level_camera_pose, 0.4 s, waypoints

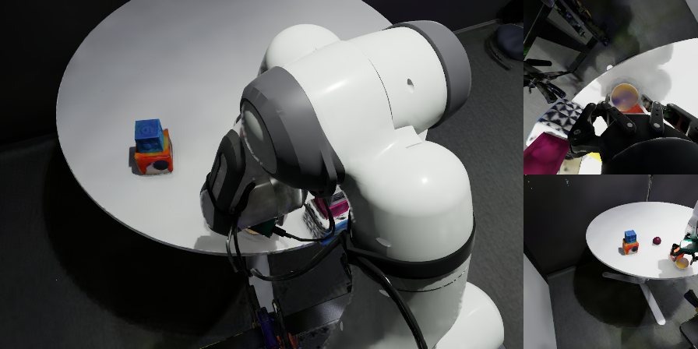R -12 992 519, -1 100 -1, -90 0 44, 73. Camera 1025, 0 84 54, 100 0 0
R497748380499600499410500544073

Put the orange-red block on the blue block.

R497738382499600500408499539087
